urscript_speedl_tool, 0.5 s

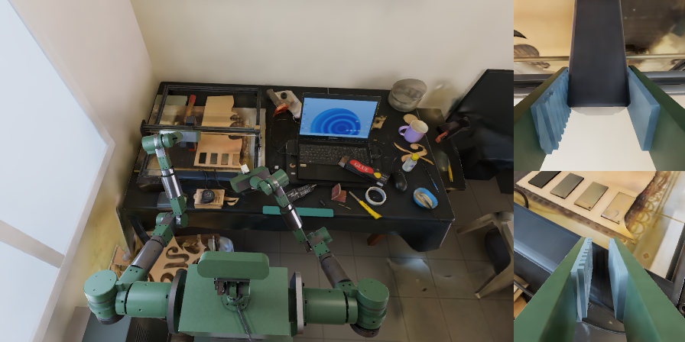R -50 1115 701, -35 68 65, 88 0 48, 13. L -297 1030 863, 2 70 71, -100 0 3, 36. Camera 1214, 1 84 54, 100 -2 0

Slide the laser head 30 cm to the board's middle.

speedl(in_tool([0.001, -0.002, -0.001, 0.00, 0.00, 0.00]), a=5) # right
rq_move(218) # right
speedl(in_tool([0.001, -0.059, -0.001, 0.00, 0.00, 0.00]), a=5) # left
rq_move(189) # left
